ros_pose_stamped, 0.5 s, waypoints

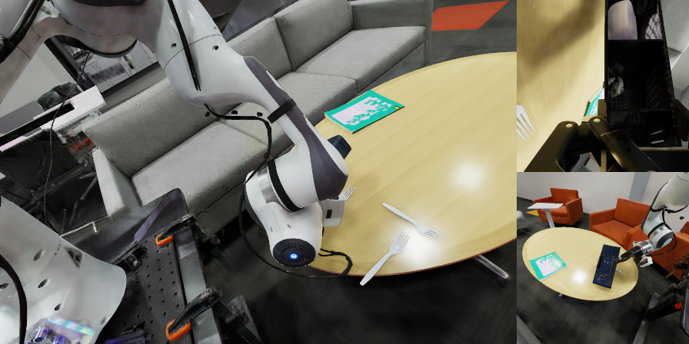R 527 131 127, 48 80 -36, -20 50 84, 62. Camera 321 -388 618, 13 79 -60, 85 -40 -33
pose: {position: {x: 0.5271, y: 0.1306, z: 0.1266}, orientation: {x: 0.042, y: 0.824, z: 0.498, w: 0.266}}
gripper: {position: 0.0619}

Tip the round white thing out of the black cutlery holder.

pose: {position: {x: 0.5242, y: 0.1242, z: 0.1278}, orientation: {x: -0.056, y: 0.760, z: 0.527, w: 0.376}}
gripper: {position: 0.0222}
